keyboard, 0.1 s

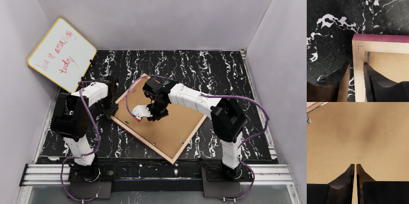R 19 872 430, -33 93 -14, -48 -4 88, 5. L -220 929 472, -26 96 7, 61 11 78, 22. Camera 957, 0 86 51, 100 0 0

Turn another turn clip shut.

R> d10 w18 e6 x5 L> d6 r1 s2 x1
